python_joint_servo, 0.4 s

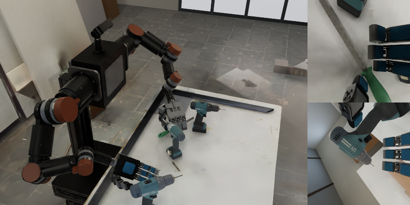R joints 111 -42 64 105 -132 41 -121, 462 -546 145, 69 -60 40, -68 -73 7, 74, tips -101 -54 143, -121 -143 145, -95 -161 142, -66 -175 139. L joints -152 -90 -7 65 -5 -8 128, 447 -6 38, 2 9 -100, 88 -47 -3, 9, tips -100 68 134, -93 106 130, -53 97 105, -27 109 93. Camera 871 -1475 1294, -28 78 -56, 94 34 0
right.servo_j([1.930, -0.736, 1.109, 1.838, -2.312, 0.719, -2.113])
right.gripper.move(0.074)
right.move_thumb(-0.101, -0.054, 0.143)
right.move_index(-0.121, -0.143, 0.145)
right.move_middle(-0.095, -0.161, 0.142)
right.move_ring(-0.066, -0.175, 0.139)
left.servo_j([-2.656, -1.578, -0.125, 1.127, -0.090, -0.133, 2.233])
left.gripper.move(0.009)
left.move_thumb(-0.100, 0.068, 0.134)
left.move_index(-0.093, 0.106, 0.130)
left.move_middle(-0.053, 0.097, 0.105)
left.move_ring(-0.027, 0.109, 0.093)

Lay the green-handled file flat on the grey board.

right.gripper.move(0.077)
right.move_middle(-0.094, -0.161, 0.142)
left.servo_j([-2.664, -1.561, -0.114, 1.145, -0.090, -0.127, 2.223])
left.gripper.move(0.008)
